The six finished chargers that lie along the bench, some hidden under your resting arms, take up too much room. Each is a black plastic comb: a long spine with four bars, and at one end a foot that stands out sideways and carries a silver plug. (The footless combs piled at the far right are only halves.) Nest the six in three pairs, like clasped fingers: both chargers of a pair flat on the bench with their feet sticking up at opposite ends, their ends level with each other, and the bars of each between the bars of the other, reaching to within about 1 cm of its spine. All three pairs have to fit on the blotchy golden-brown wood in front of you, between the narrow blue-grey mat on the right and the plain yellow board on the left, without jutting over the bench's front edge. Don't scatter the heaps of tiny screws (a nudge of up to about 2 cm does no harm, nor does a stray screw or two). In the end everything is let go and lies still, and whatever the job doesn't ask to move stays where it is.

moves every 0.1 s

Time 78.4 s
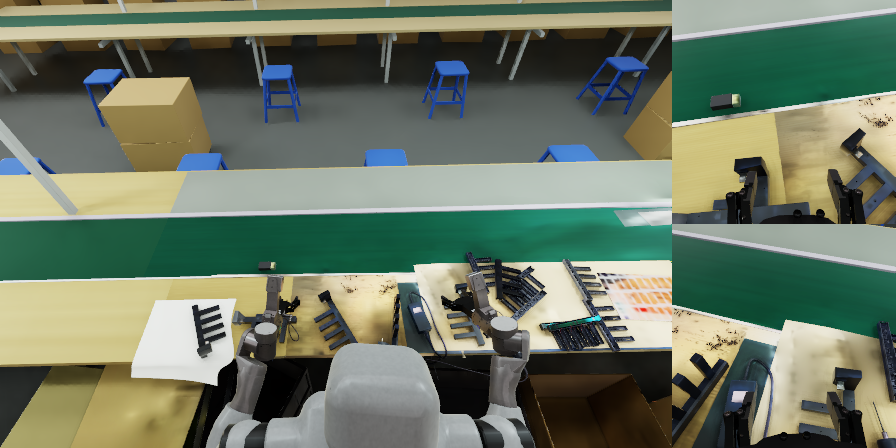C549 R598758395478558578596498528071e599750270 L453759394509557582599502488071e425747270

L508507501494504505500
L516513502488509511500
L527517506482516515500
L533522507478520518500
L530529507473526523486e440410607
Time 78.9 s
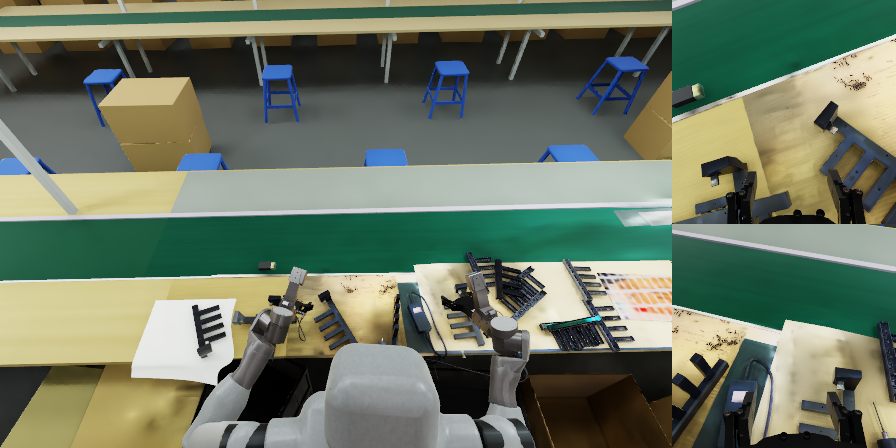C549 R598758395478558578596498528071e599750270 L468768394515576563593511465068e416738291

L528534507469530526486e463389618
L518533510470531525477e489377612
L513532511470531523484e518380602
L504527513473529520477e535393586
L498521517477526518484e551406571
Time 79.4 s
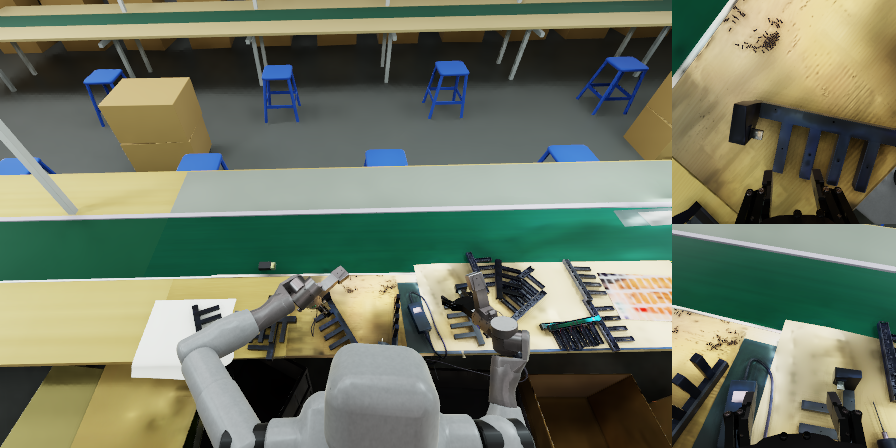C549 R598758395478558578596498528071e599750270 L486782393517596522564506424035e415704327

L494513518482521514491e553425552
L495508516486517511500e553444538
L492502515493509508500e534467521
L492498511500502504500
L496500503
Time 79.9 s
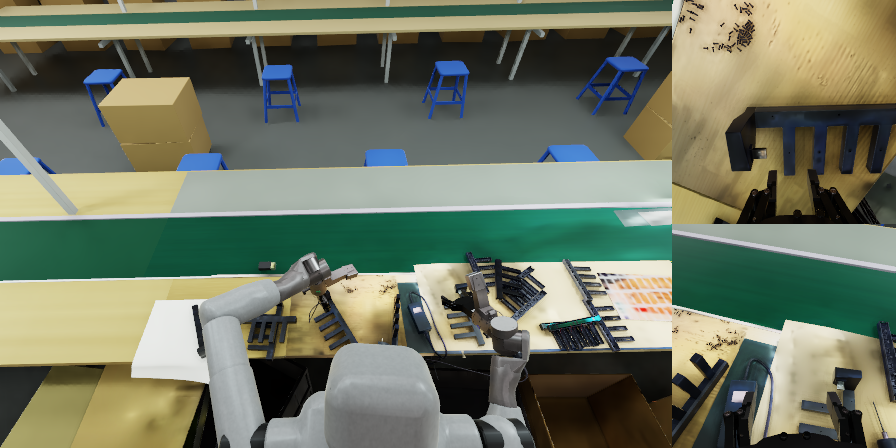C549 R598758395478558578596498528071e599750270 L486786397508600504549500413030e431686341

L499500500
hold
hold
L500511501
L499524501
L499535498
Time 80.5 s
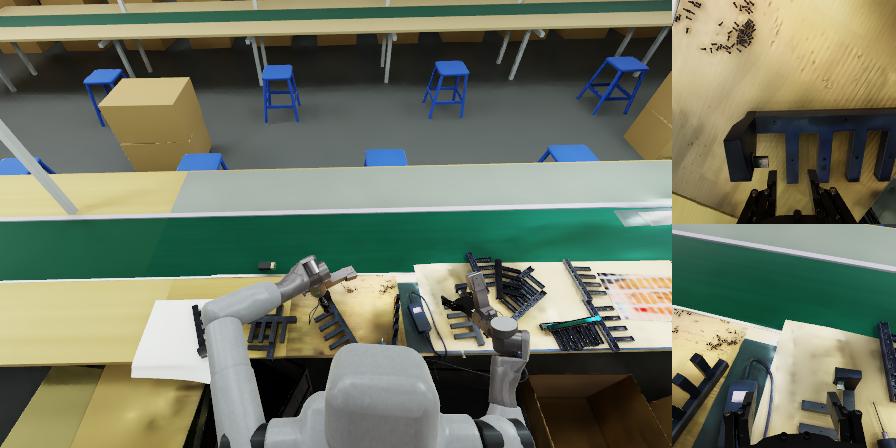C549 R598758395478558578596498528071e599750270 L485791398508600505549500413030e432688341

L499538498
L500526498
L499518498e509504503
L500516500e509503503
L498511500500500501471
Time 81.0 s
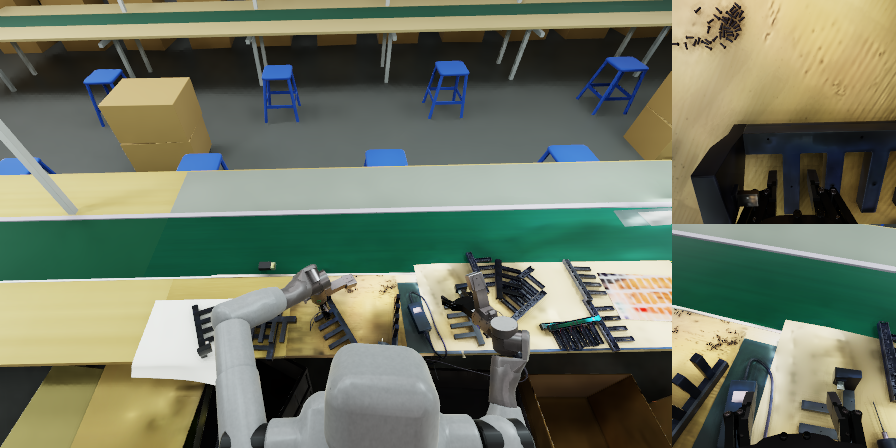C549 R598758395478558578596498528071e599750270 L485802398508600504549500413024e436693342

L499506499500500501471
L501502499500500500483
L501502499500500500487
L500502499500500500487
L500502499500500500487
L500496499
L500490499
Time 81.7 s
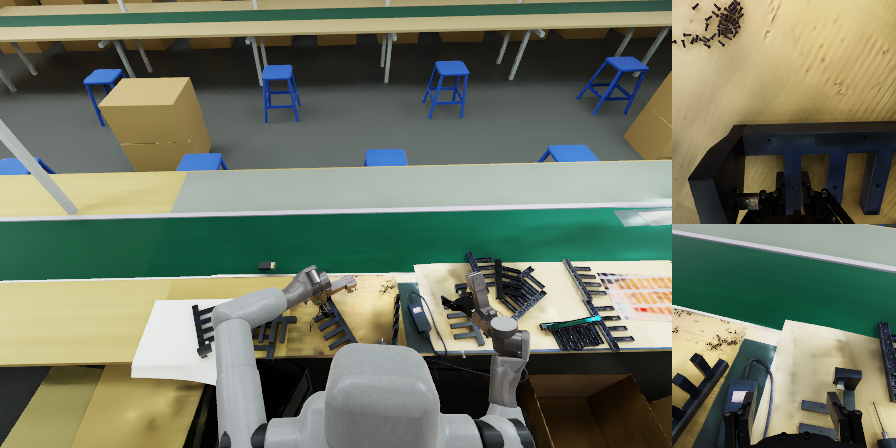C549 R598758395478558578596498528071e599750270 L485802397508600505549500413014e436693342

L501474500
L501461502
L502471503
L502488503e501489501
L501498500e503494502
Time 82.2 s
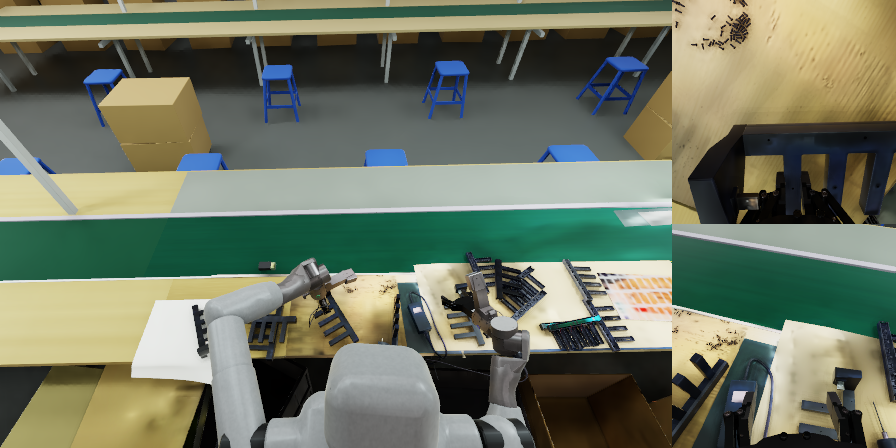C549 R598758395478558578596498528071e599750270 L485793397508600504549500413014e433687341

L500498502
L500498501
L501498501
hold
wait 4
R503501503501494491500 L501493499499507500490
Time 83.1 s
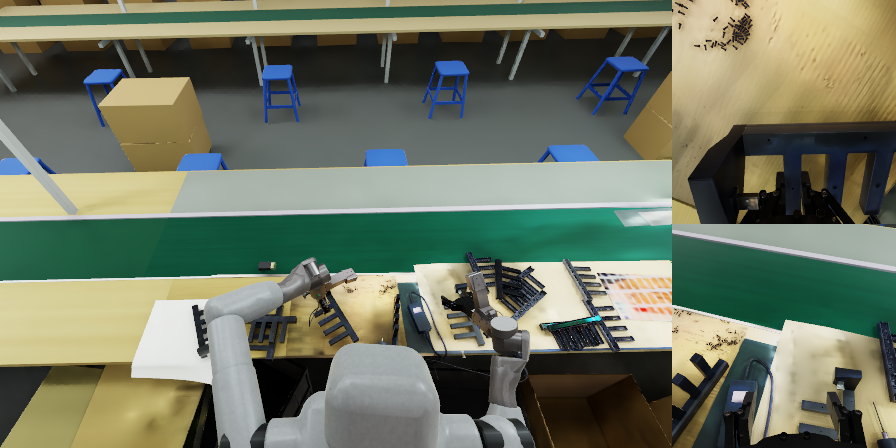C549 R598758395478558578595496529071e602748270 L485792397508600504547500412014e434685342

R505502507502488482500 L503485498500513500490
R508505510501481472500 L504482498501522501490
R509506512501477467500 L504484495500528501490
R511505513501474465500 L503488494500531501490
R511506513500473464500 L504490495501532501490
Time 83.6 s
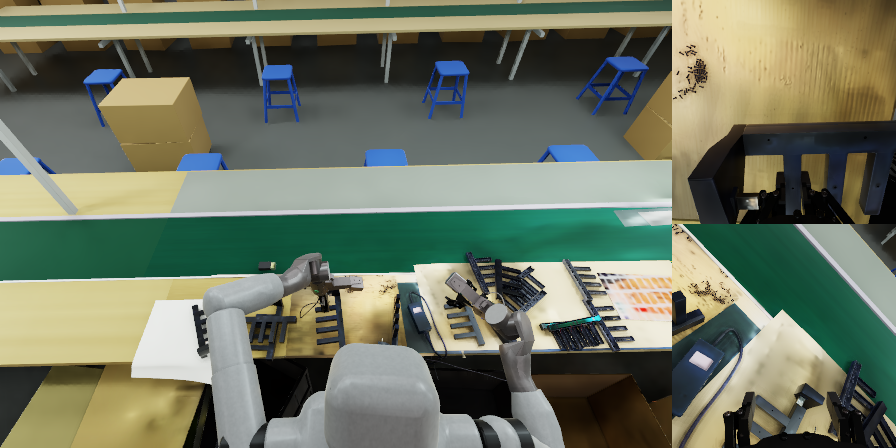C549 R602760401482565574569455557071e620737274 L488785395510600501509500400014e436676342

R513505514500472465500 L504492494500532501490
R513504514500471466500 L505493494500532501490e501498500
R515504515499471466500 L504494495500532501490e498503500
R514504515499471467500 L507495494499531499490
R514501516499470469500 L507496494500531499490
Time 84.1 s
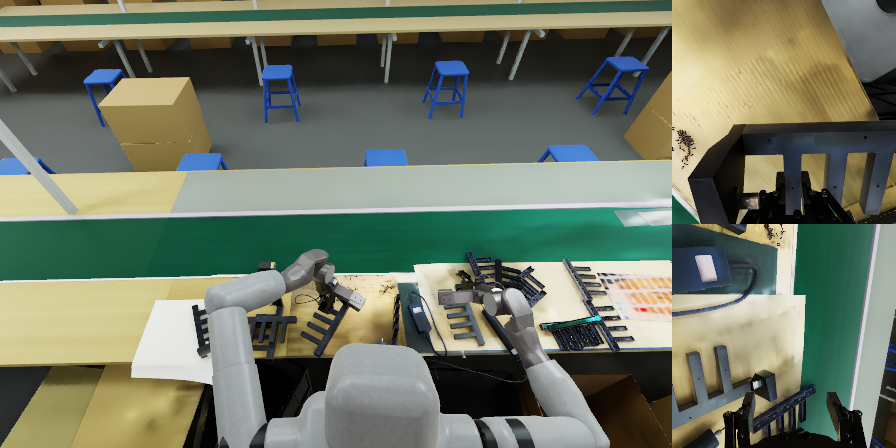C549 R608763408489576564487435575071e634719288 L491781392508600495446500416014e438673342

R513501515498469470500 L505496495500532500490
R514500517498469470500 L505496495500532501490
R513500517497469471500 L505496496501532501490e504504502
R511501517496468473500 L505497495500532500490e503506502
R511500517496467474500 L508498494499531499490
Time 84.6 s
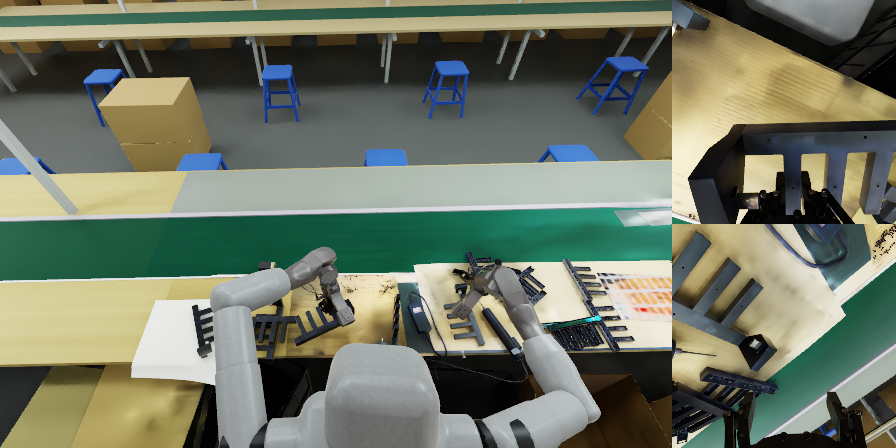C549 R615765415497585553419467548071e633713301 L494779389503600491408500461014e441673343

R510499518496467476500 L507499495500532500490
R508499517496468477500 L508499495500532500490
R506499515496473481500 L506499495500531500490
R505500512496476485500e497475522 L506499494500532500490e505507502
R504499510496481489500e501471517 L507499494500532500490e503510502
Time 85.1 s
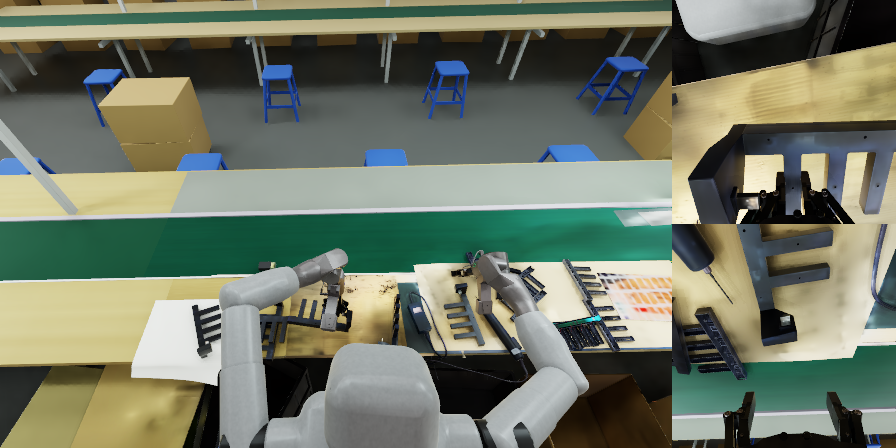C549 R618767421502589546400502500071e630707313 L496778386497600492402499520014e445674344

R509498507497486489500 L510500493499531499490
R506497505499493494500 L510500493499532499490
R501498502 L510501493499532499490
L510502492499531499490
Re502489502 L509503492499532500490
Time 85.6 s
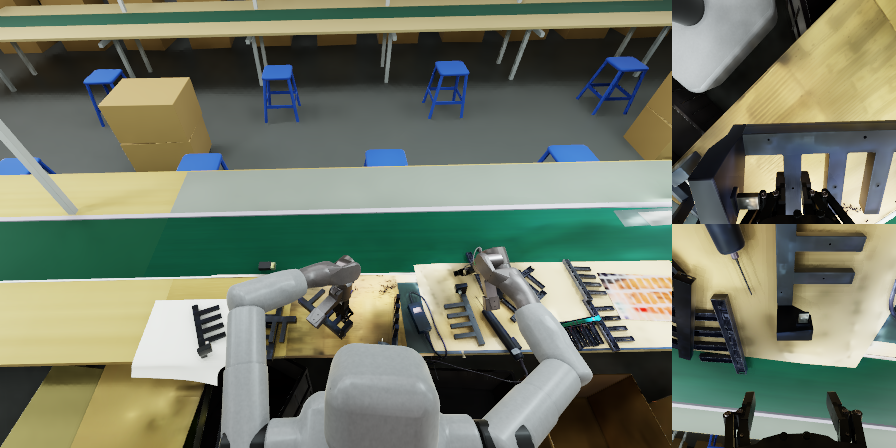C549 R620766423504590544401509491071e630702316 L501779383495600493425501566014e448677345

Re503487502 L505506493500534501490
R505498501 L505509492500536501490e520486500
L507516489499537500490e524487500
R499501499 L504520490499537502490
R499501499 L501527493500529502490
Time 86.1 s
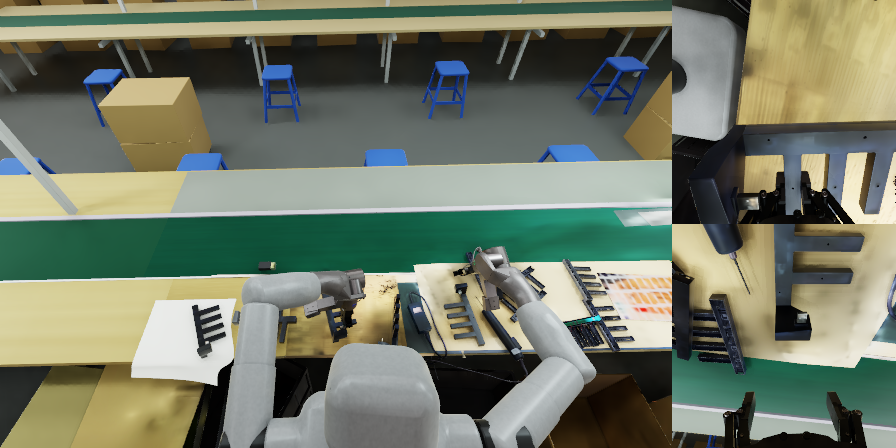C549 R619766423504590544401509491071e630699317 L504785380492600498481500598014e458673345

Re502488501 L502531495500523501490e509519502
Re502487501 L500535495499513501490e502530503
R503498500 L503536495499505500490
L502529497
L501522498
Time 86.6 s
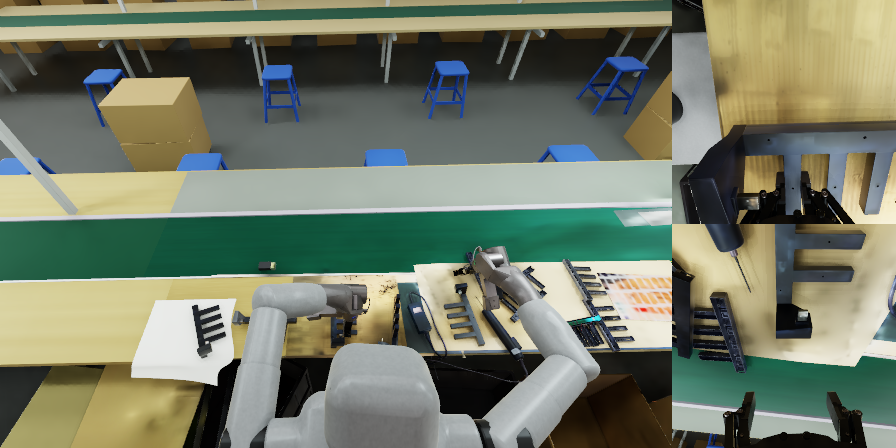C549 R620766423504590544401509491071e631696317 L505800379491600500498500600014e461683345

R500502499 L499511500e494517500
Re501492501 L499505500e493512500
Re501493501 L502502498
R502499500
hold
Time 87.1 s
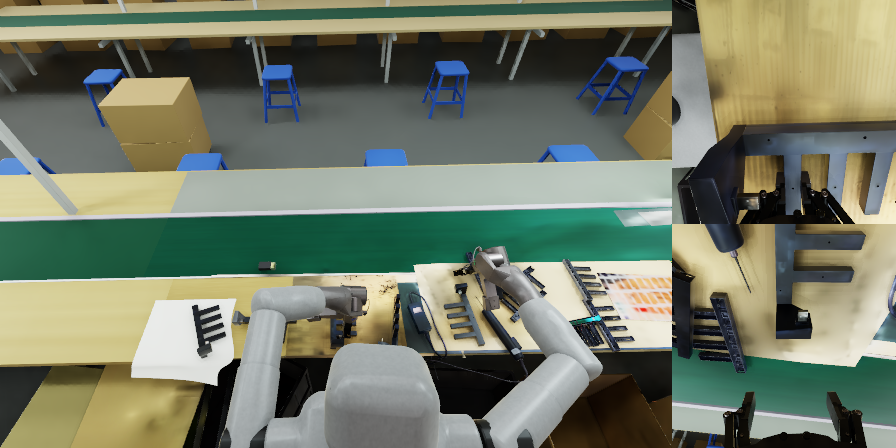C549 R620766423504589544401509491071e631695317 L505802379490600500499500600014e460687345

hold
hold
hold
hold
hold
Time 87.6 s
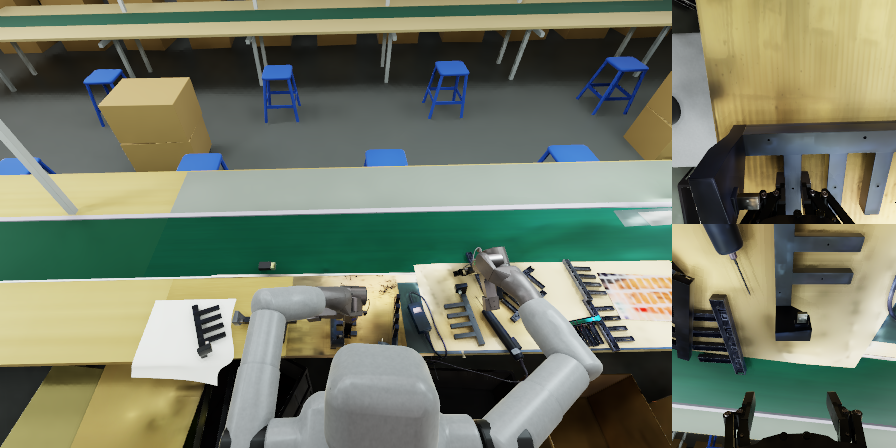C549 R620766423504590544401509491071e631695317 L505802379490600500498500600014e460687345

hold
L500500500500500500515
L500501500500500500515
L500501500500500500512
Le495506500
L500493500e492502500
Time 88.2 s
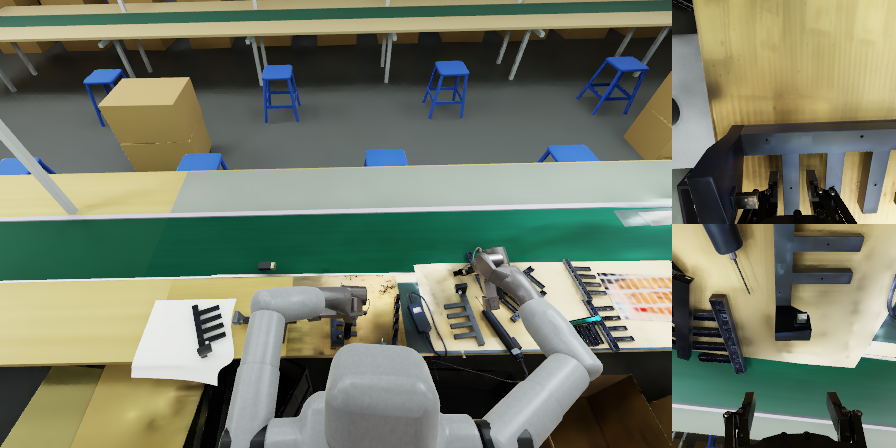C549 R619766423504590544401509491071e631695317 L505802379490600500499500600028e459687345

L501486499
L500469501
L500457502
L506443505500501497500
L512436505500501494500
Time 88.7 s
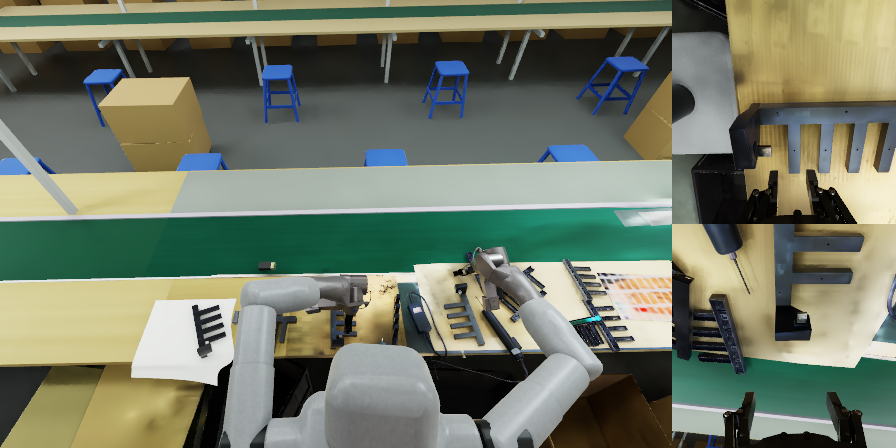C549 R619766423504590544401509491071e631695317 L506783378493600498498502600028e455676345

L522435509501502488500
L530438509500504483500
L541446511499505478500
L548453513499505475500
L553467513499505472500
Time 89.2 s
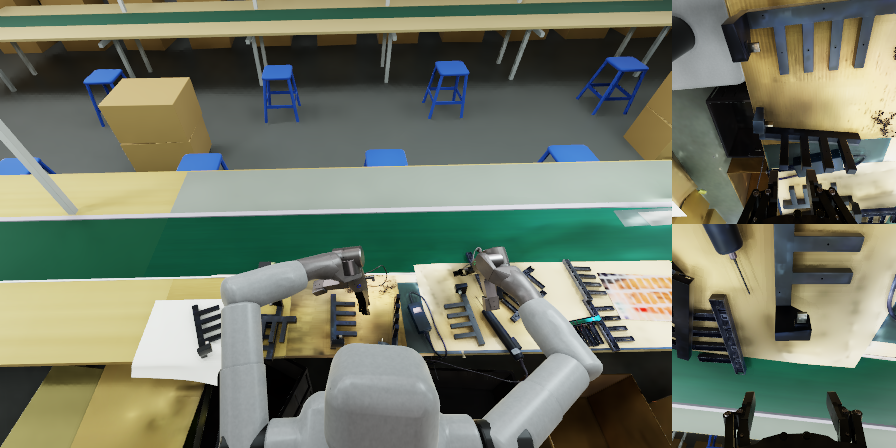C549 R619766423504590544401509491071e631695317 L524758381525597494507504600028e448667343

L555478513499505470500
L549491510499504473500
L543498509499503476500
L532502507499502482500
L525503505500501487500
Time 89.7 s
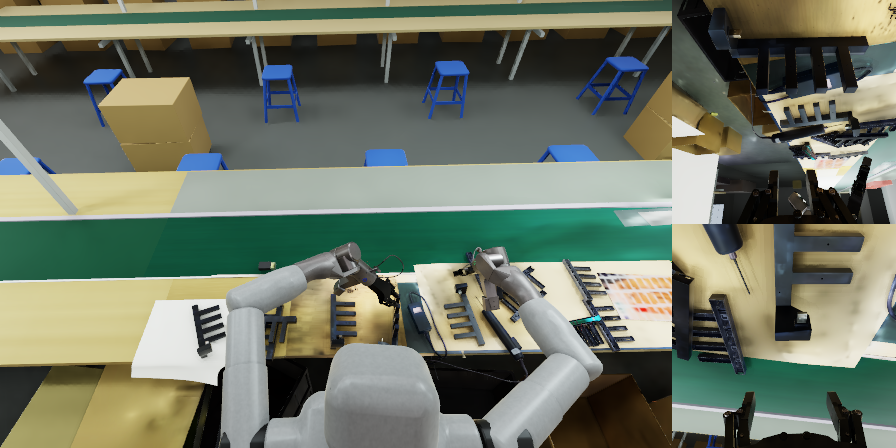C549 R619766423504590544401509491071e631695317 L548752386564576489515501599028e447680345

L513501503500500493500
L504501500
hold
hold
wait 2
L498501501
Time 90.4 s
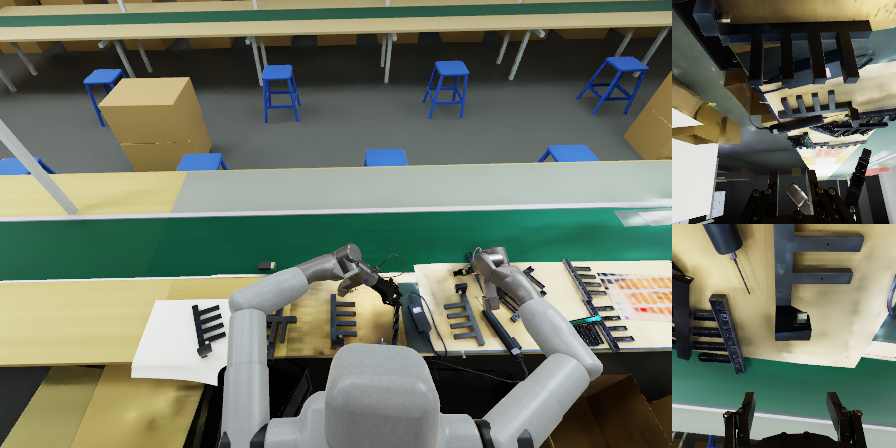C549 R619766423504590544401509491071e631695317 L552752386569571489515500599028e448683345

hold
hold
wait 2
L500511499
L500522499
L500533498
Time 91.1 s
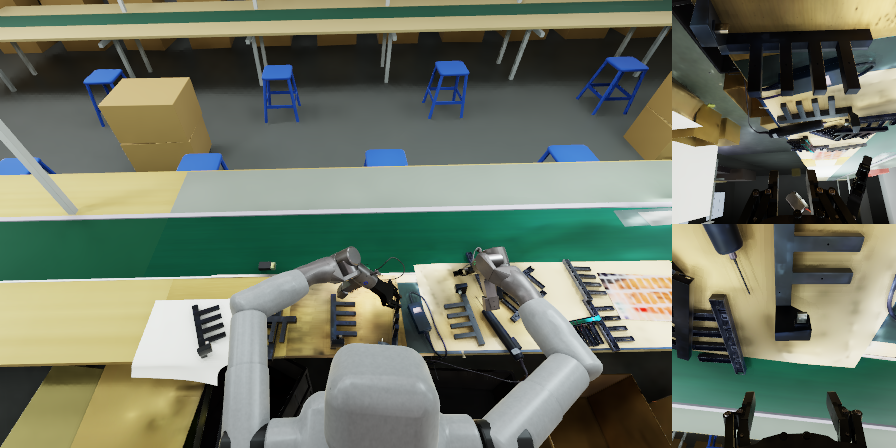C549 R619766423504590544401509491071e631695317 L551757387569571489515500599028e449686345

L500537498
L500536498
L500536498
L500537499
L500532499
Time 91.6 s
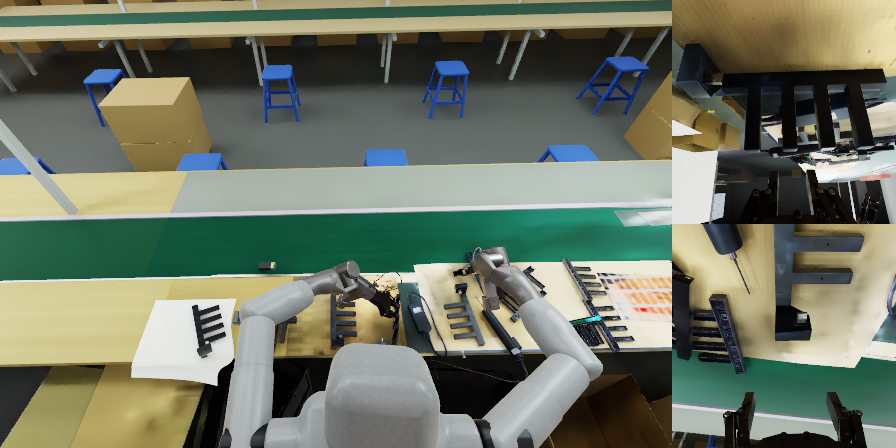C549 R619766423504590544401509491071e631695317 L551773386569571489515500599028e452695344

L500529499
L501529499
L500526498
L500519499
L500510500500500501473
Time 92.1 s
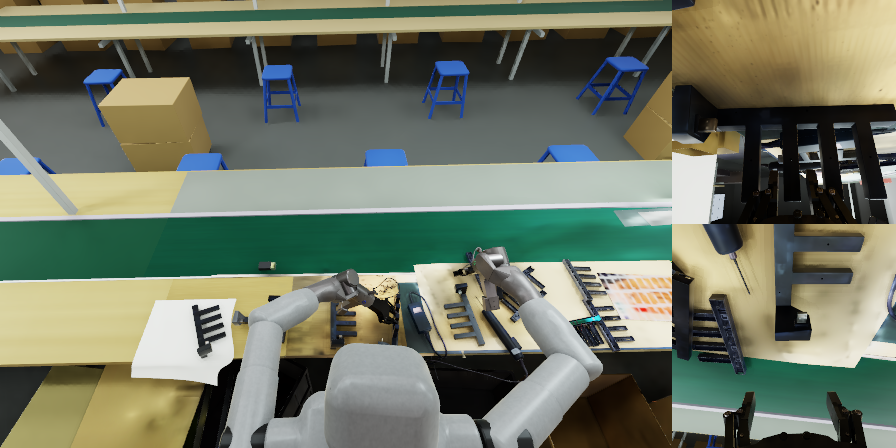C549 R619766423504590544401509491071e631695317 L551785386569571489515500599028e457702343

L501505499500500501473
L501501499501500500484
L500501500501500500487e498504499
L500501499500500500487
L500501499499500500487
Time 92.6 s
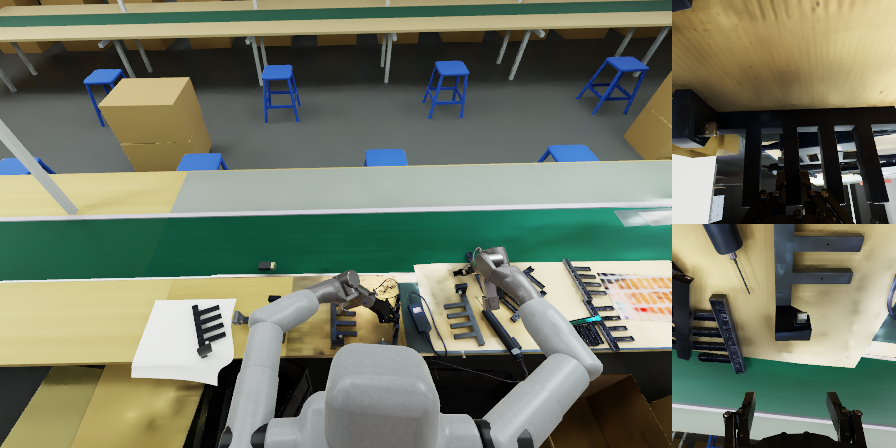C549 R619766423504590544401509491071e631695317 L552786386569572490515500599014e456703343

L500495499
L500489500
L500473501
L501460502
L502470502
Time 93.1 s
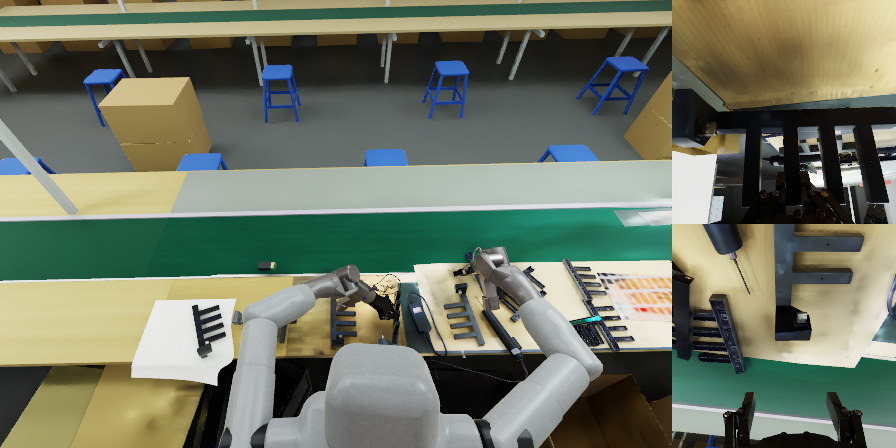C549 R619766423504590544401509491071e631695317 L551777386568572489515501599014e453698344

L502487501
L501497500
L502497501
L502497501
L501497501
L501498501
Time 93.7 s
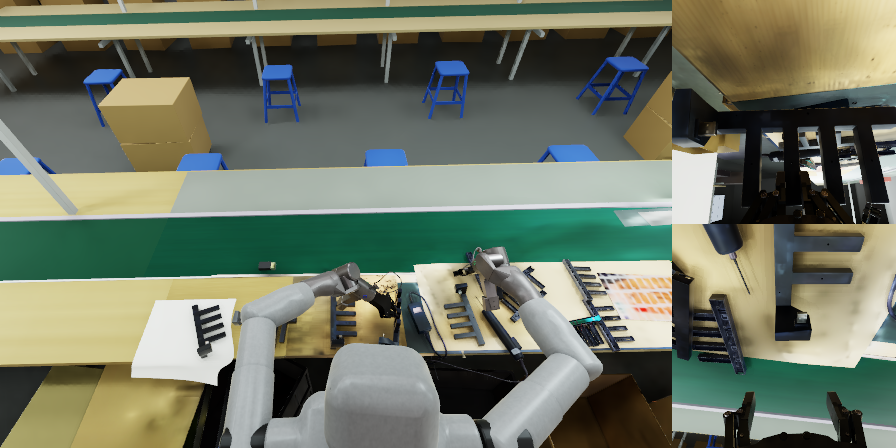C549 R619766423504590544401509491071e631695317 L551775386569572489515500599014e452696344

hold
hold
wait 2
L496488499500495501490
L492475499500490501490
L485468497501482502490
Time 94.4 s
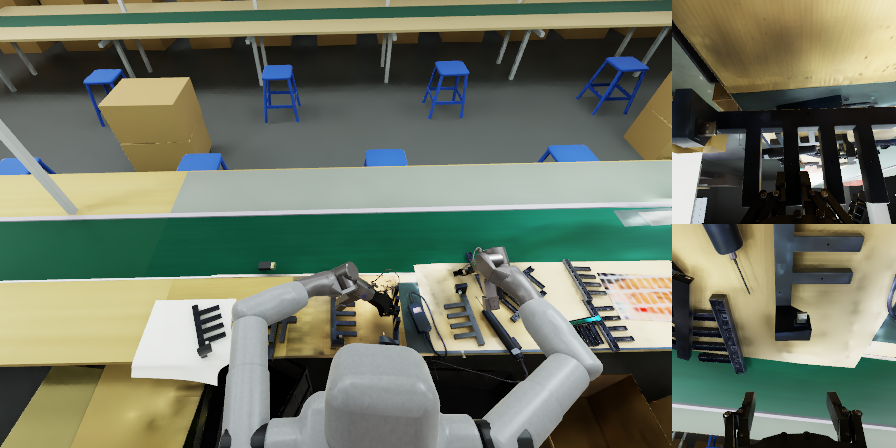C549 R619766423504590544401509491071e631695317 L549770387568573498503500600014e445694344

L480470496501474504490
L478475491499472505490
L479479490498471505490
L479485490497471506490
L480488490496471506490
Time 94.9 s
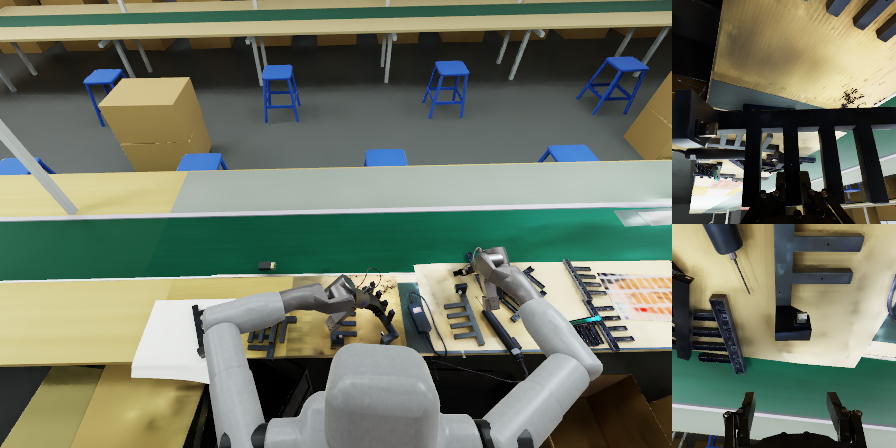C549 R619766423504590544401509491071e631695317 L536761386550581530450500586014e429694339

L482491492496471505490
L482493493495470505490
L482496494493468505490
L484497495493469505490
L486499496492470505490
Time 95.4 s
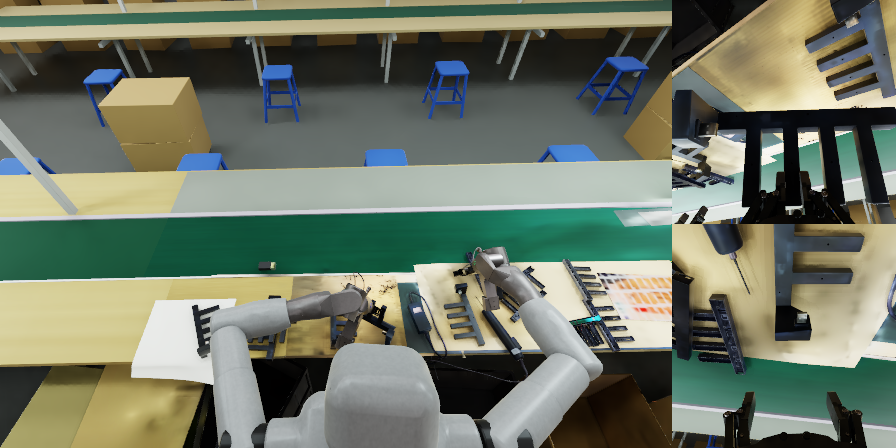C549 R619766423504590544401509491071e631695317 L526759383521589540411500545014e433698339

L487499497491471504490e519480511
L488499500491471503490e518465512
L485499504491470503490
L487500505490470502490
L488501505489471501490e519464505
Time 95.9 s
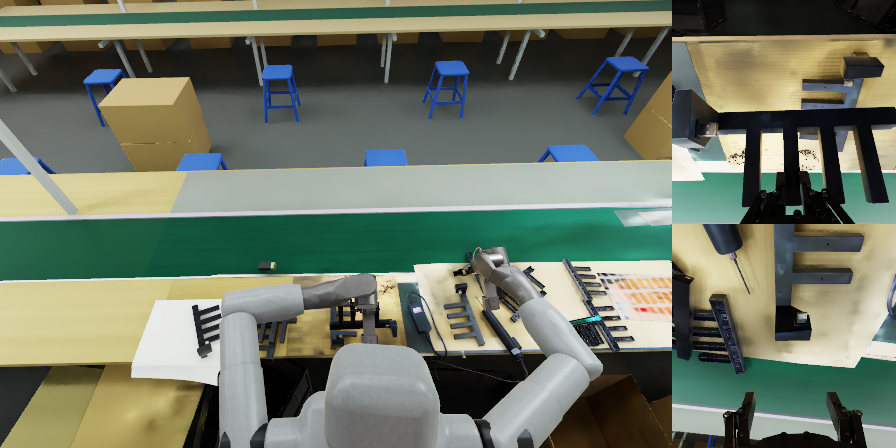C549 R619766423504590544401509491071e631695317 L521760381500597525400502492014e442685344

L490502506489471500490e517473503
L490502509489471499490
L494505507488471496490
L496506506487471493490
L499508505487472491490
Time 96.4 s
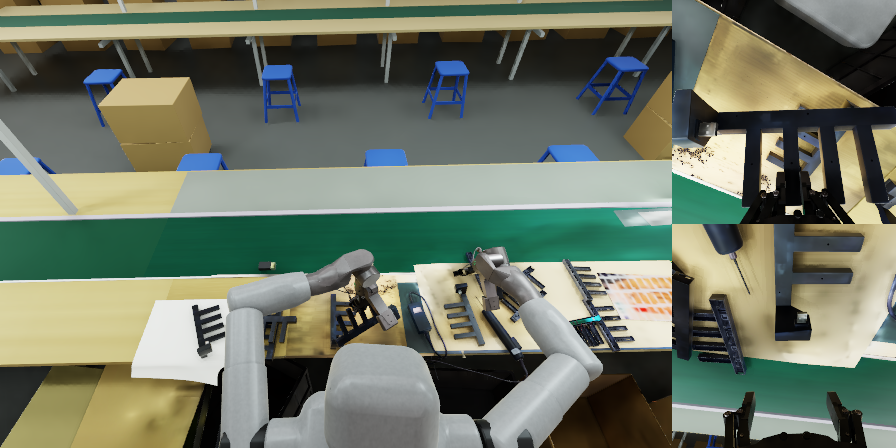C549 R619766423504590544401509491071e631695317 L519762383499600503415500448014e446680345

L501509507487472490490e498505500
L505511507487472487490e495506499
L504512511489473487490
L507515510489474484490
L511517508490475482490
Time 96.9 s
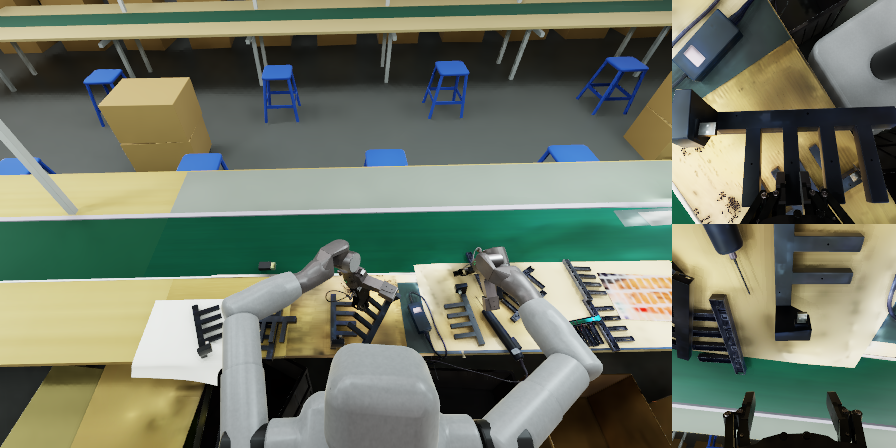C549 R619766423504590544401509491071e631695317 L523768387530594486454501411014e442689343

L515520509491476480490e483528492
L518523509492477479490e484532490
L519530512494478478490
L523535511494478476490
L521544508495483479490
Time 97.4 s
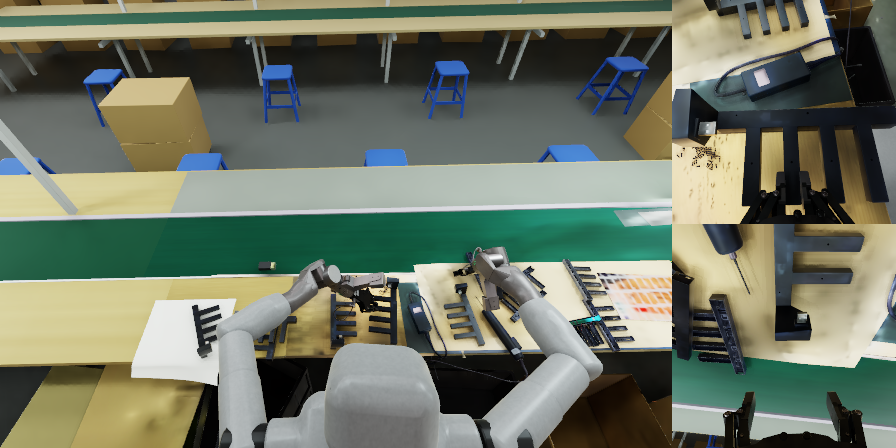C549 R619766423504590544401509491071e631695317 L535781394569573496492502400014e436708338

L519549506497487482490
L512546502498492490490
L505541498498497496490
L501528500
L499522499
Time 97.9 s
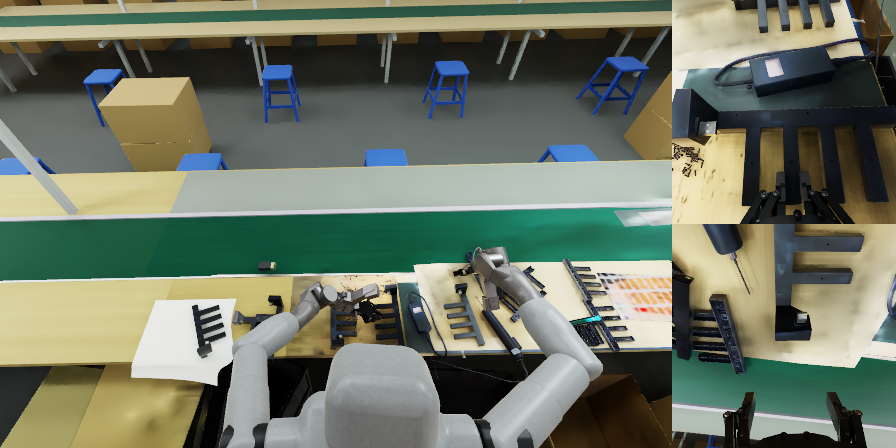C549 R619766423504590544401509491071e631695317 L539799395578563502502500400014e444721333

L500511499
L500504499
hold
hold
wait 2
R501510498 L501501499500500500515
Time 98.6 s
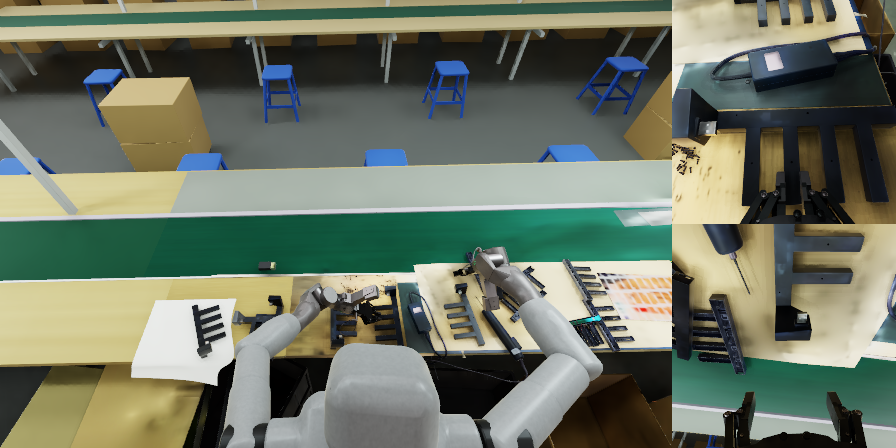C549 R619766423504589545401509491071e631695317 L539801395578563501502500400015e445722333

R501521496 L500501500501500500515
R501538494 L500501500500500500512
R500548496 L499502499
R500548496 L499494499
R500543496 L500486499
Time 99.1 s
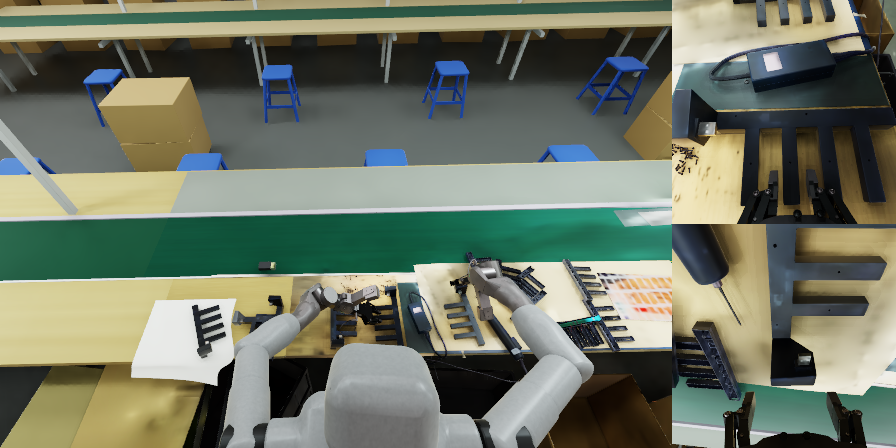C549 R620784422504589545401509491071e629700318 L539800394578563501502499400027e444722333

R501531497 L500469501
R500523497 L500458502
R499512499499499500460 L501470503
R499507499499499500460 L501488502
R498503499499500501470
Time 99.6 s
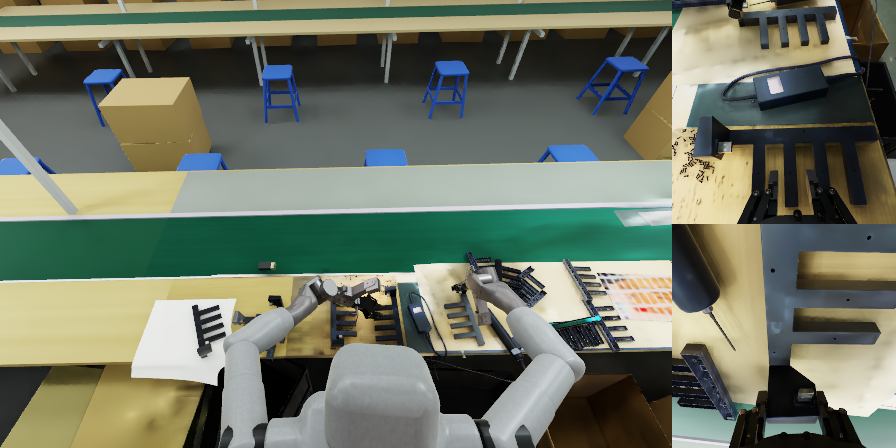C549 R621791422504590544401509491047e627703319 L539789395578563501502500400027e438717334

R499502499500500501482
R499502499500500500482
R498502499500499500482
R498502499
R499501499
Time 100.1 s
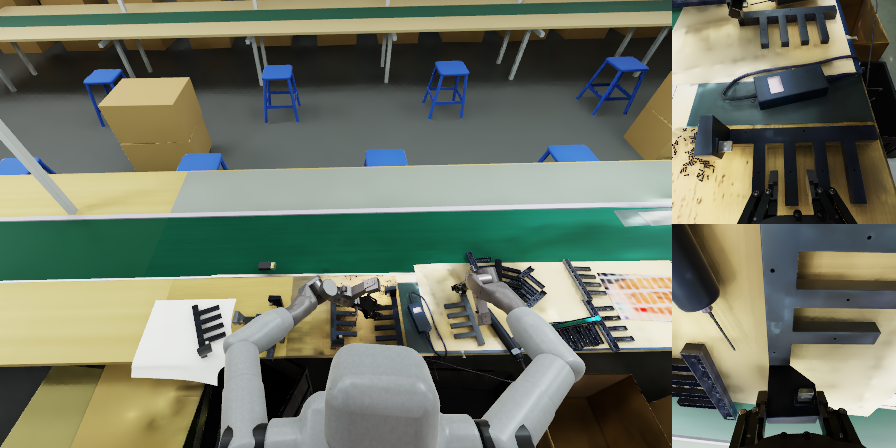C549 R621791422504589545401509490047e627702319 L539789395578563501502500400027e438717334

R499495499
R499489499
R500473501
R503459504
R503469506
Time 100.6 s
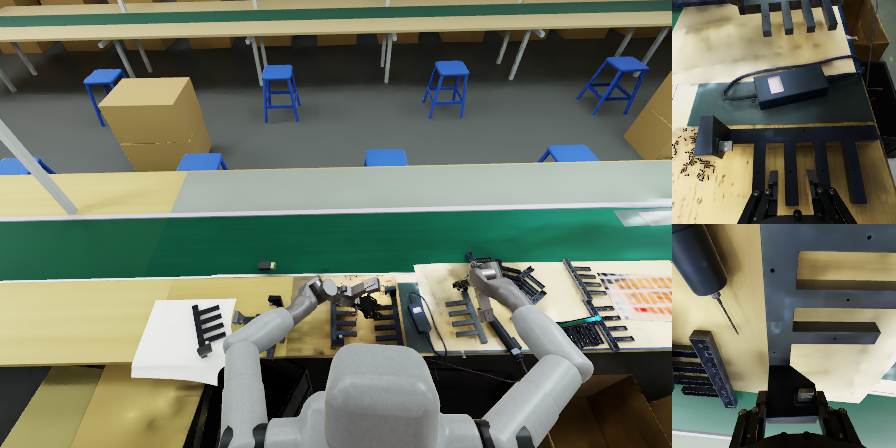C549 R620784420503590543401508489047e629700318 L539789395578563501502500400027e438717334

R503486505
R502496502
R503497501
R502497501
R501498501
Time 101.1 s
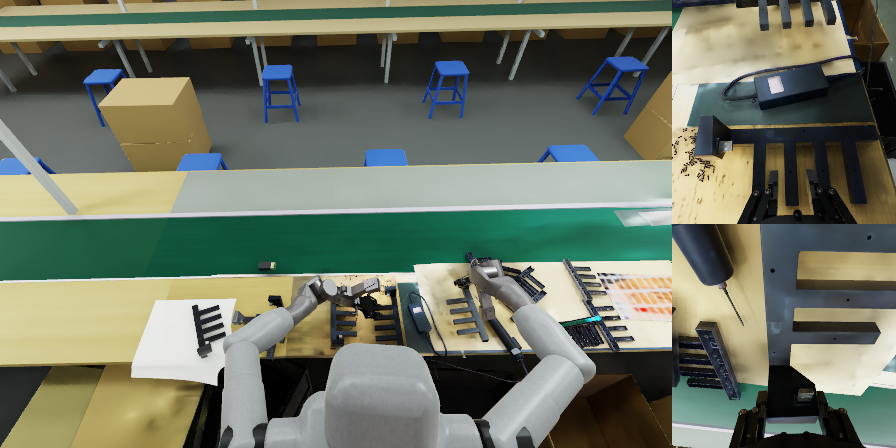C549 R620781421504590544401509490047e630699317 L539789395578563501502500400027e438717334

R500498501
hold
hold
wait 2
R490491500 L489492497502502503500
R481482500 L477483494504503505500
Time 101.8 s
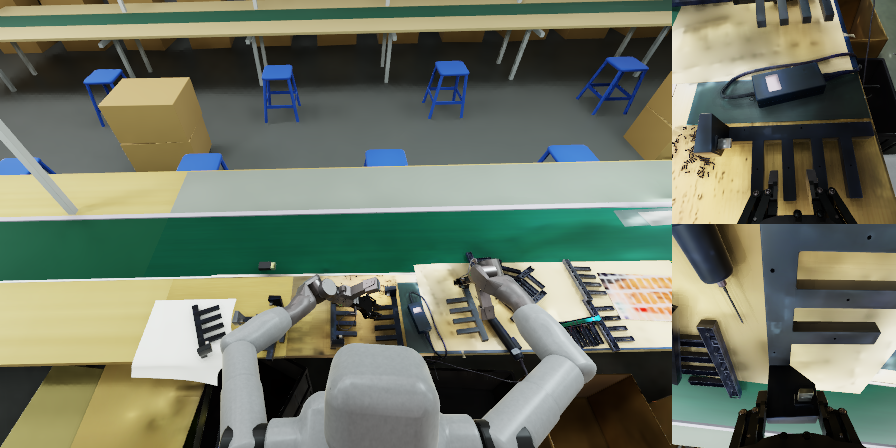C549 R620780421505590544401510491047e630699317 L538788394577564501501500400027e437717334

R459479502500501501490 L457481491508506508500
R446481501 L443484486510508511500
R431486500 L434488484510509513511
R432490499500499501490 L433490483510510513511
R431493499e479502521 L433492483510511513518
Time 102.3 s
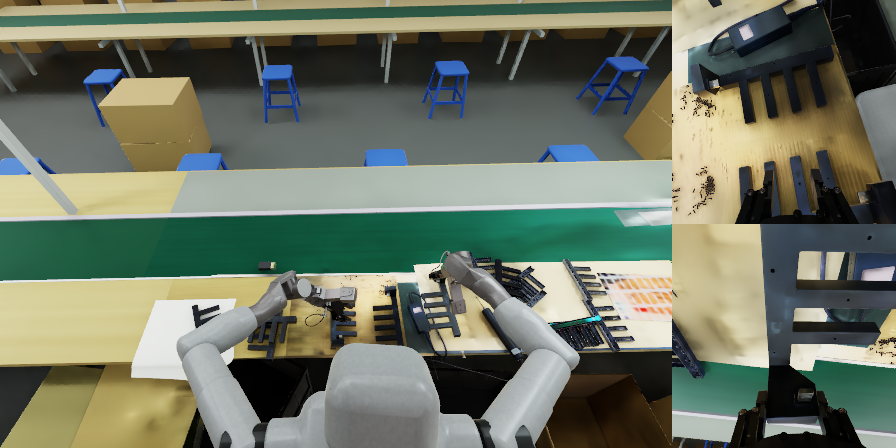C549 R595771422505590544401509493047e625701322 L510780388564577503485516402037e414704328

R430493500500500500490e475500524 L432494483510511513512e463481471
R432493501 L432495483509511513518e467484469
R430494501501500501490 L434496483508510513512
R431497499 L434497484507511513518
R431498499500500500490 L433498483506512513512
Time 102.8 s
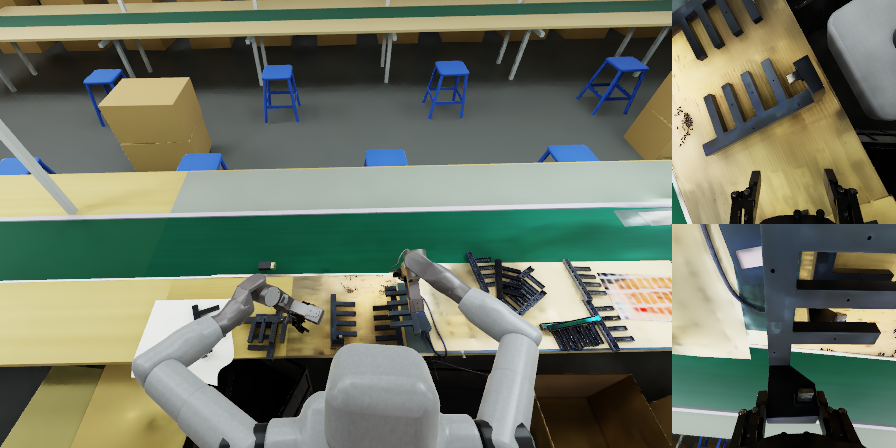C549 R558768422506590544401509495047e608703335 L471778380543590505458525413066e397694312

R432499500 L432499484506512513507
R431500500500501500490 L432499483506512513500
R435503499 L432500483505512514500
R437506498e450491514 L432500483504512514500
R448509499500501500490e456489510 L433500483504512513500
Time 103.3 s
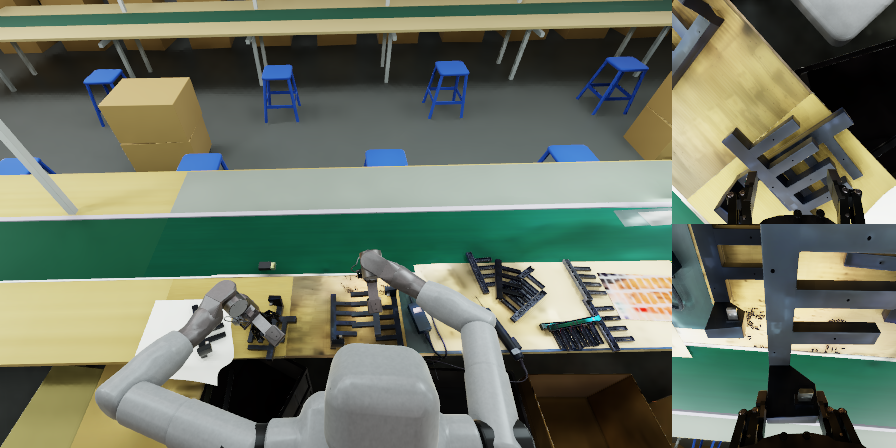C549 R526769422507590543400509497047e585703344 L436778372521598507433519428069e389688297

R457508502 L432501483503512513500
R470513501 L433501482502512513500
R479516499 L432500483502512514500
R491512499 L434500483501512513500
R496506498 L437500483500512512500
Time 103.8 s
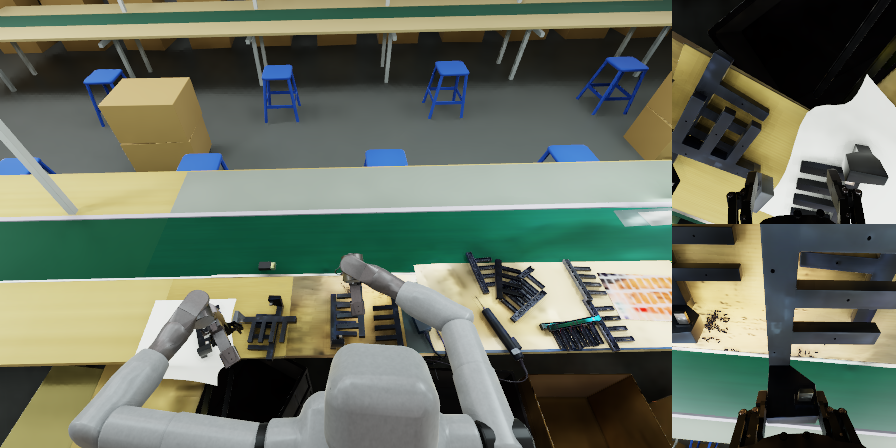C549 R516774423508590544400509498047e573702345 L402778364498600509415504447069e386685284

R498502500e500491502 L444501486500510511500
R498502500e500490503 L452501487500508509500
R501499503 L464501489499506507500
L471501490499504506500
R499502498 L486502495499502503500
